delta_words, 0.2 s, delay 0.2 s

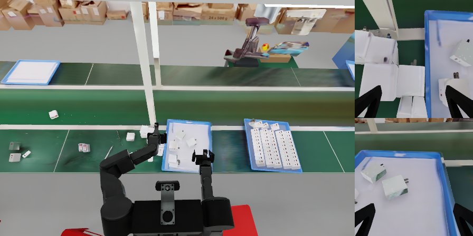R 195 1222 568, -2 33 94, 100 2 2, 99. L -105 1182 659, 8 78 62, 100 -5 -6, 82. Camera 1338, 2 82 57, 100 -2 0

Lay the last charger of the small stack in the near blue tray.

R left 2 up 1 away 1 L left 61 up 1 away 6 tipaway 4 ccw 1 open 1
